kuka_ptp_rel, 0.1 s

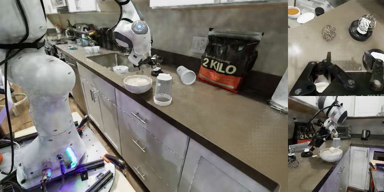R joints 19 2 -1 -138 92 163 60, 562 173 98, 51 47 -72, 76 -64 13, 76. Camera -10 -486 380, 56 66 -49, 76 -64 1

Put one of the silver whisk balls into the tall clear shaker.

PTP_REL {A1 0.28, A2 0.34, A3 0.38, A4 0.21, A5 0.90, A6 0.09, A7 -0.08}
GRIP(74.8)
